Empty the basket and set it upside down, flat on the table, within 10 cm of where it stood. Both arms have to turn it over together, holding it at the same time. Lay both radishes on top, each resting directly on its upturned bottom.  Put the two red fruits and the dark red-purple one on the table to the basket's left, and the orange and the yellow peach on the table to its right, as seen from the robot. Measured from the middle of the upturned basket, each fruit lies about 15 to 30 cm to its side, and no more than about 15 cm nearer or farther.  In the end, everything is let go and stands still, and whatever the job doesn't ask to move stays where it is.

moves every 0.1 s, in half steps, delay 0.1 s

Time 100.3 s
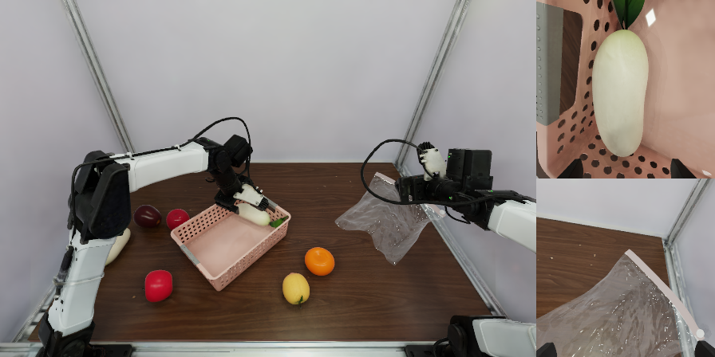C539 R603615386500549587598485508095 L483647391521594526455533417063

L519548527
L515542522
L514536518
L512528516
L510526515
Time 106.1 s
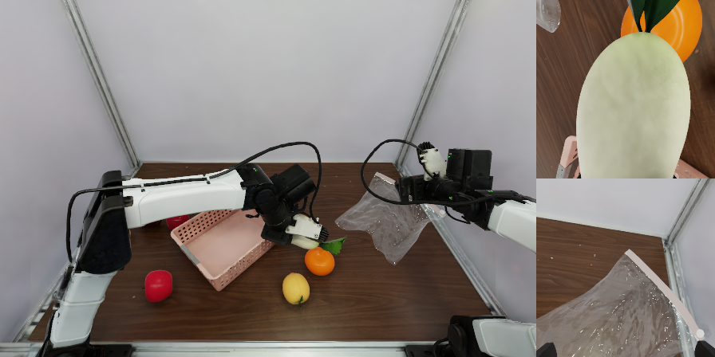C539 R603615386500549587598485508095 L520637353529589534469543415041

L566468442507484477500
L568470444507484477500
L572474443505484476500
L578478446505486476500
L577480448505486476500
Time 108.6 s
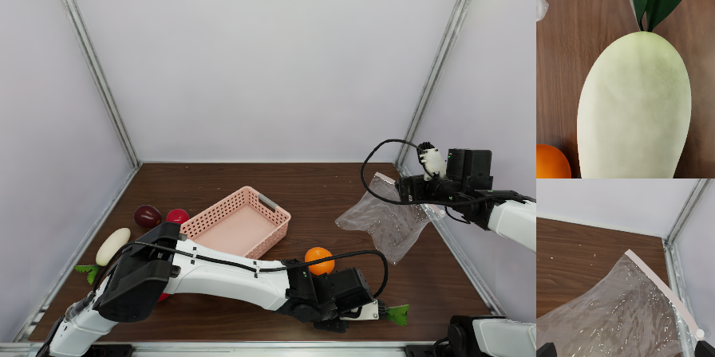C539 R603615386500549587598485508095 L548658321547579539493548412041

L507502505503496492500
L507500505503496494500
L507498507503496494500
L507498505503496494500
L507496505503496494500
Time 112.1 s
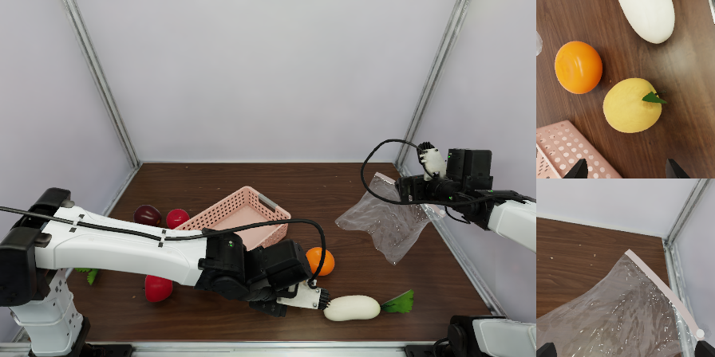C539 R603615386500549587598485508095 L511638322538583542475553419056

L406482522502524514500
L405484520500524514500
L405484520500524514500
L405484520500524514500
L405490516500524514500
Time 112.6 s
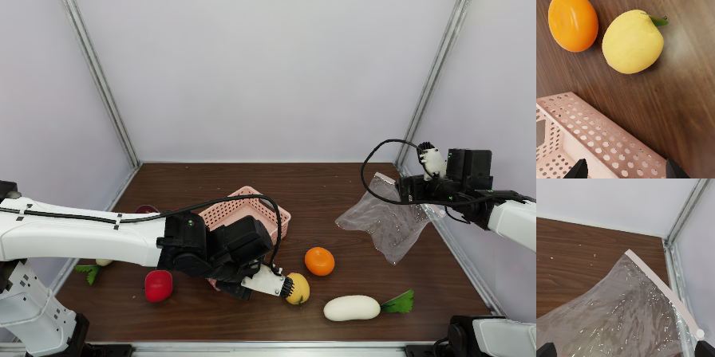C539 R603615386500549587598485508095 L494635328535585541464552423056

L403492516500526514500
L403494516498526514500
L407494514498526514500
L410496512498526514500
L419500505496526514500
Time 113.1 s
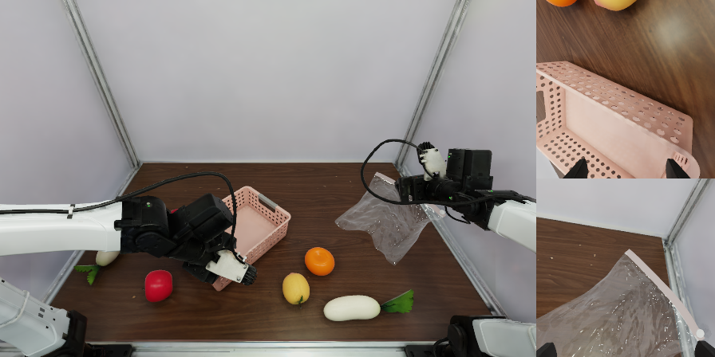C539 R603615386500549587598485508095 L477632335532586540454551427056

L427502503496526512500
L438504498495524509500
L455506492495522507500
L463506489495518505500
L469506490495516505500
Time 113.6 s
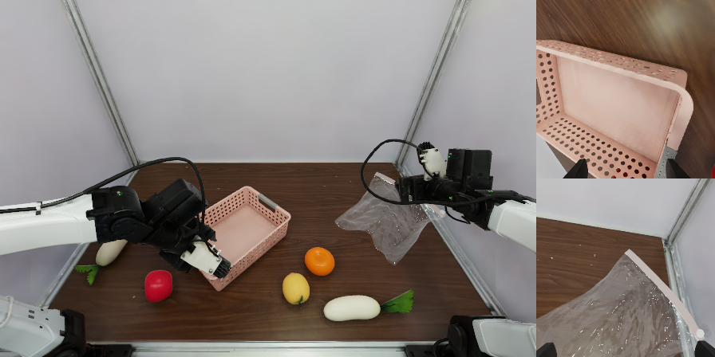C539 R603615386500549587598485508095 L467631338530587538446549431056

L469506490496514503500
L471506492494512503500
L471506490494512501500
L473506490494512501500
L473506488496512501500
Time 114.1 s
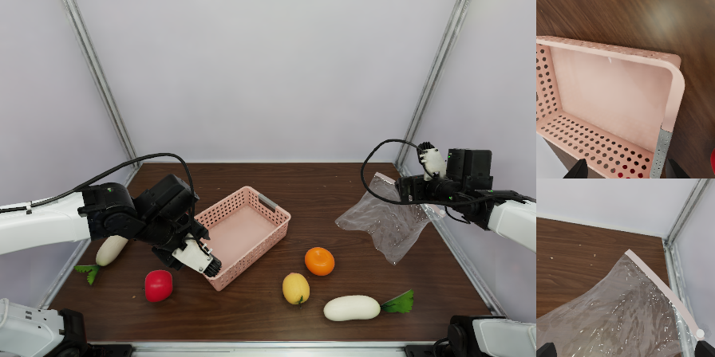C539 R603615386500549587598485508095 L462631339529588537443547433056

L479506487496512501500
L486506486494510501500
L492508487494508501500
L494508485494508499500
L494506487494506499500
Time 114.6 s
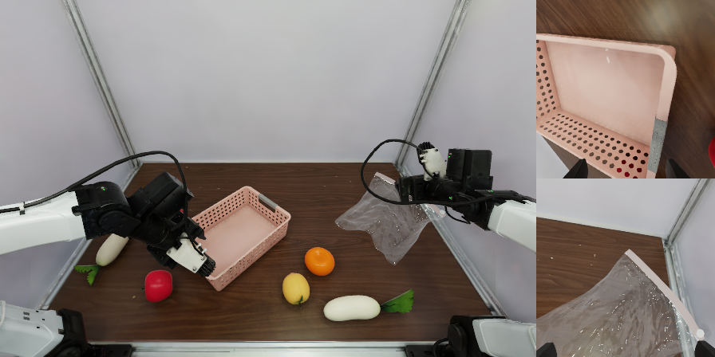C539 R603615386500549587598485508095 L460631339529588537441547434056

L496506487494506499500
L495506489496506499500
L495504491
L497502494
hold
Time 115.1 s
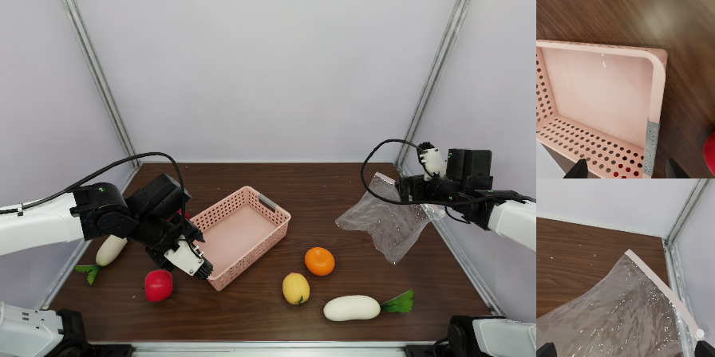C539 R603615386500549587598485508095 L460632337531589534439546435056

hold
hold
hold
L500518502500498500495
L502536500500498500495
L504550503500498500492
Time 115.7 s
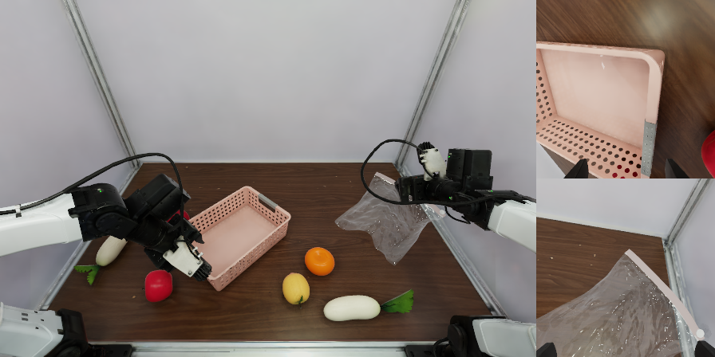C539 R603615386500549587598485508095 L459633337530589533439545435054

L509544507503498496492
L515532512505498495492
L516522514505498493492
L516520514505498495494
L517518512505498495500
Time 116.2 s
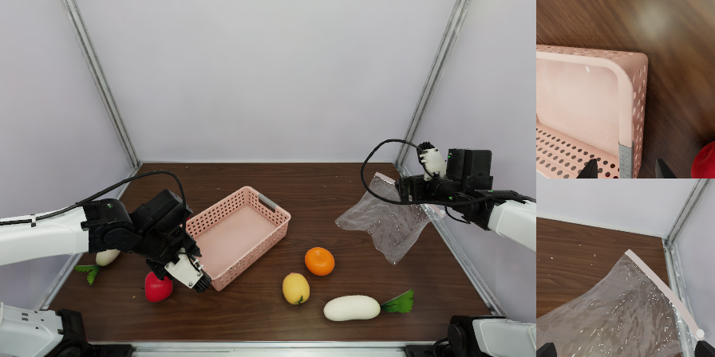C539 R603615386500549587598485508095 L458641336529590532438543435041

L515520512
L513518512
L513518512
L513518512
L511514509
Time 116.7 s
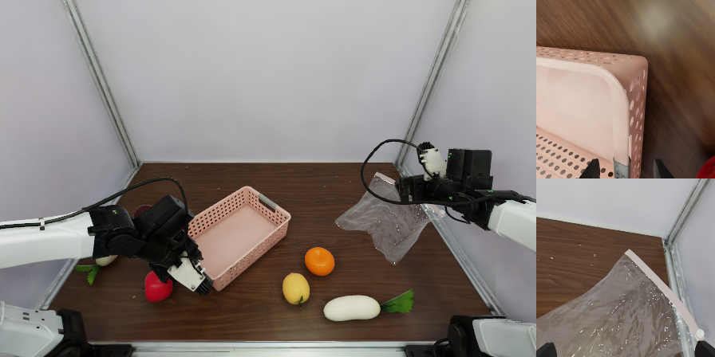C539 R603615386500549587598485508095 L459645337530590533438544435039

L511508509
L511502509
L511502509
L509502507
L509502507
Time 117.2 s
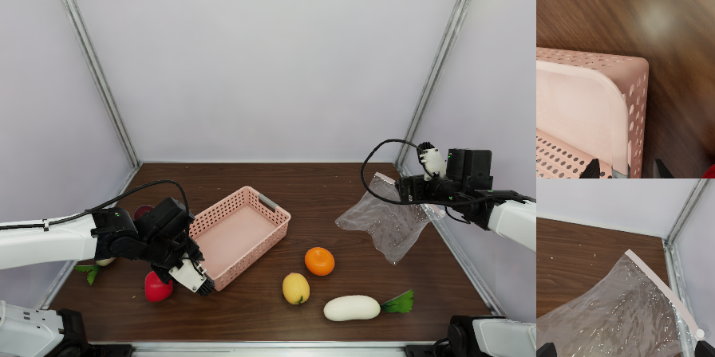C539 R603615386500549587598485508095 L459646337530589533439545435039

L507502505
L503500504
hold
hold
hold
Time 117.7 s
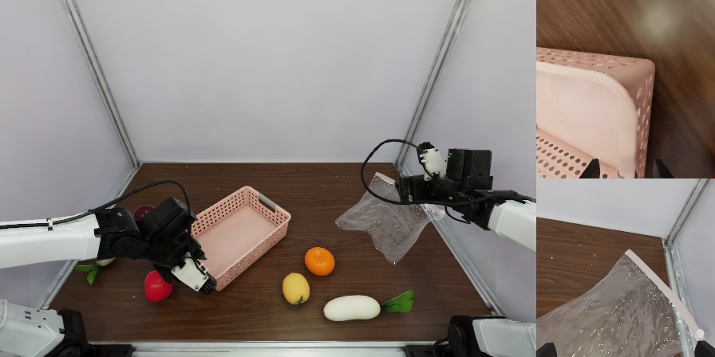C539 R603615386500549587598485508095 L460646338531589534439546435039

hold
L498500500500500500494
L500500500500500500494
L500500498500500500488
L500500498500500500488
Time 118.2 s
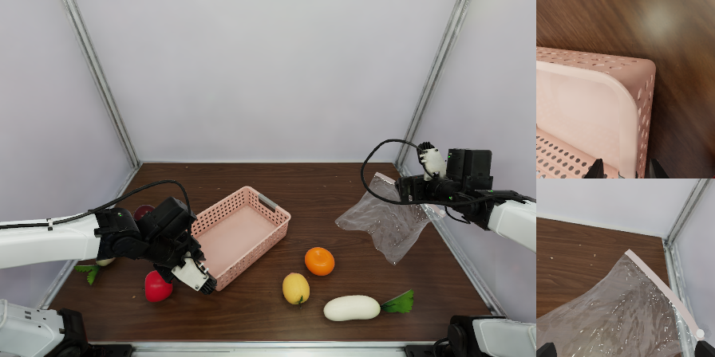C539 R603615386500549587598485508095 L460646338531589534440546435031

L500500500500500500488
L498500500500500500488
L500500500500500500488
L500500500500500500491
L500500500500500500493
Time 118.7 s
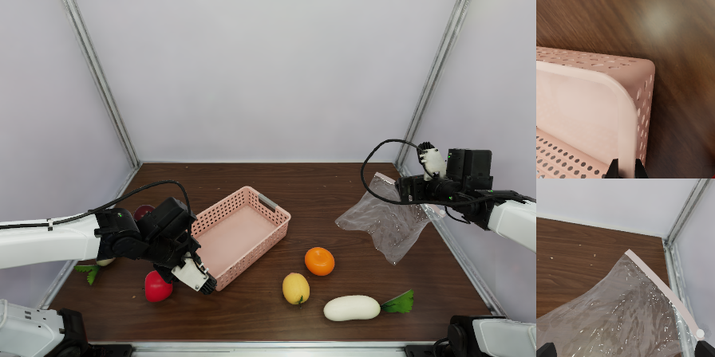C539 R603615386500549587598485508095 L460646338531589534440546435010

L498500500500500500494
L498500500500500502495
L498500498498500502495
L498500498500500502504
hold
hold
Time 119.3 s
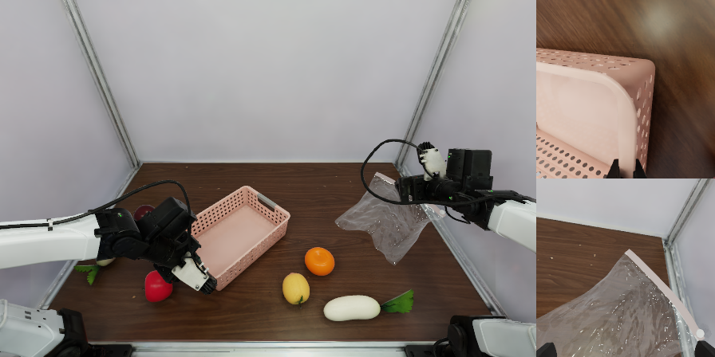C539 R603615386500549587598485508095 L460646338531589534440546435010

hold
R488502502501492496460 L498490500
R477504503503482494460 L498482500
R459508505504468488464 L491478495498506500500
R442512509506456485488 L483474488498514500500
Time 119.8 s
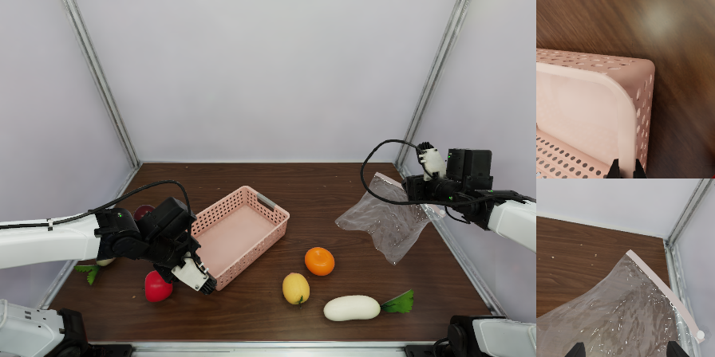C539 R602615386497548588598483512051 L460646338531589534440545434010

R432518509509448481493 L480490485500516500500
R424522510511444481500 L480504485500518498500
R422518508513442479500 L491508489503516496500
R420512508517440480500 L499506494503514496500
R420510508521440481500 L505502495500512498500
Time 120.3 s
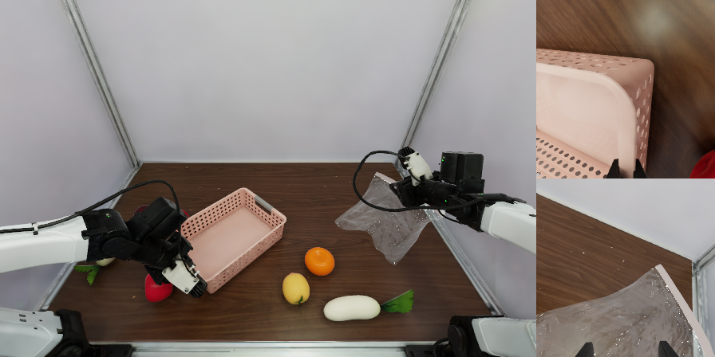C539 R592618387479546586590474536045 L456646336531589532437545437010

R420512508521440481500 L507500495500510498500
R419512505523440481500 L506500497500508498500
R419510504525440481500 L506500497500508498500
R419508502528440484500 L506500497500508498500
R421508502528442484500 L504500499500506498500
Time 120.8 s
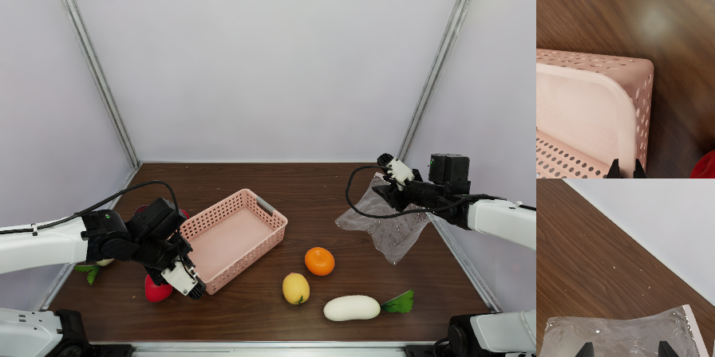C539 R579620390454541579568459560045 L456647335532589531435545439010

R421510500530442484500
R422508498532442484500
R422504498534442486500
R422500498536444489500
R421494500538444489500
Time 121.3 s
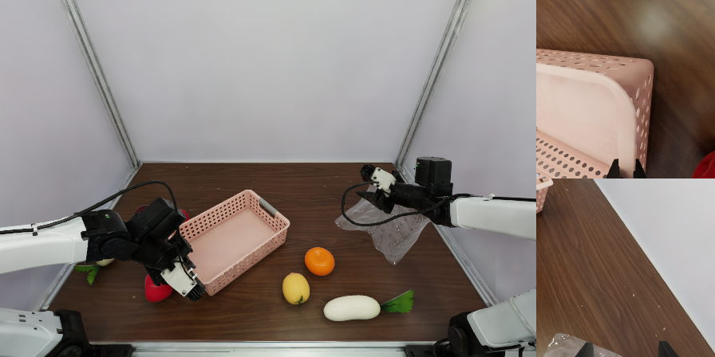C539 R568625391435536567544445571045 L456647335533589530433545440010

R421488502541444491500
R423482504543444492500
R425482504545444494500
R425484502545446494500
R425488500545446496500
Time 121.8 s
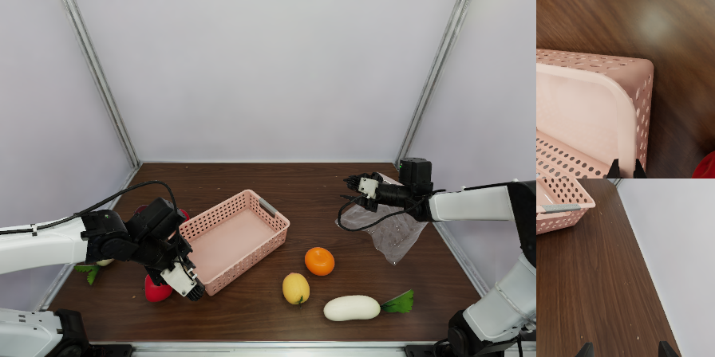C539 R557627392421529553522432570045 L456647335533589531433545440010

R426490496545446498500
R426492496544446500500
R428494495544448500500
R428494495546448502500
R429496491546448502500
